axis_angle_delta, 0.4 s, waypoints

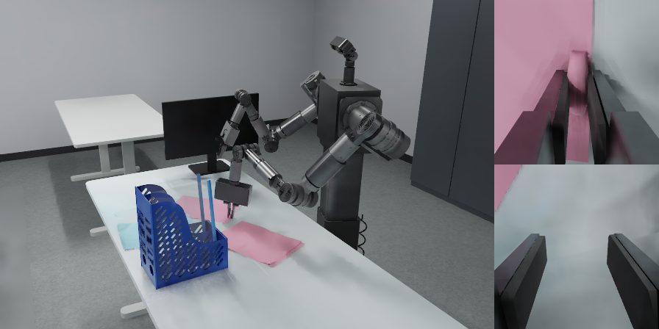R 514 -326 179, 43 5 -90, 10 -100 -1, 31. L 488 18 14, 10 -10 -99, -91 38 -13, 8. Camera 615 1835 913, -10 -93 -34, -99 11 0

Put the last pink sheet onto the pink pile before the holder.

right gripper: 3.1
left position: -3.6 5.8 5.7; rotation: 0.00 -0.01 -1.00 25.6; gripper: 0.0
